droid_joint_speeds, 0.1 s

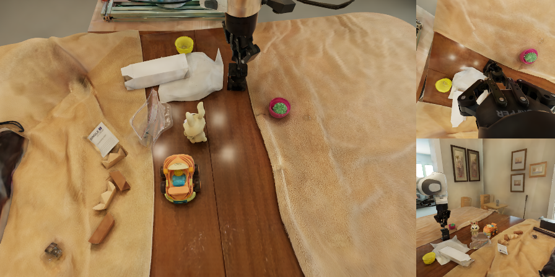R joints 44 2 -17 -142 6 146 83, 420 229 113, 0 6 -100, 87 50 3, 30. Camera 950 151 685, -45 -1 -89, 0 100 -1

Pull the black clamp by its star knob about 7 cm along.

[-0.01, -0.01, 0.01, 0.03, -0.05, -0.04, -0.05, 0.92]
